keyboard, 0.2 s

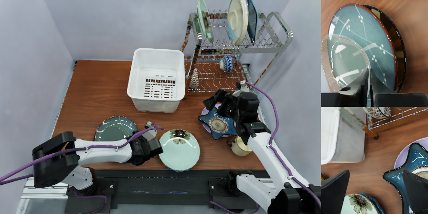R 258 688 442, -26 45 86, 87 49 1, 88. L -136 807 306, -24 63 74, 70 64 -32, 3. Camera 875, 2 85 52, 100 -2 0

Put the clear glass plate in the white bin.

L> a1 r4 s2 k1 l1 x3
